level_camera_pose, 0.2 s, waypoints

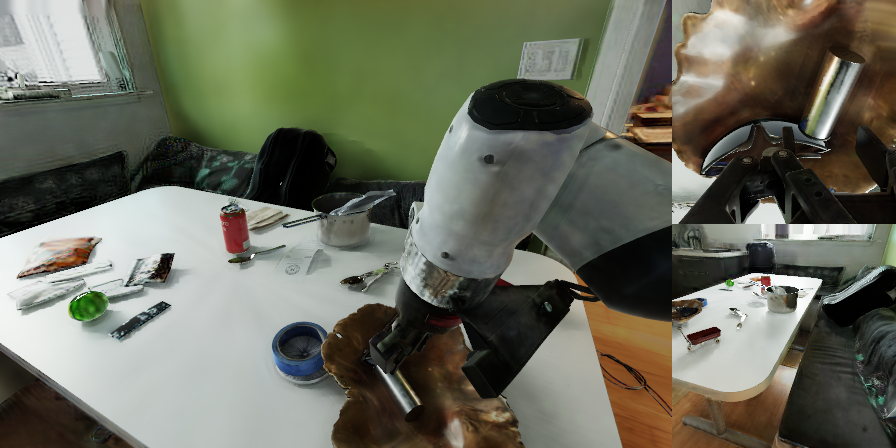R 82 348 317, -11 95 28, -79 9 -60, 51. Camera 439, -1 43 90, 100 3 0
R521587329489595528421509440051

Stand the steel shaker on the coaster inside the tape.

R523586320486593533409502458050
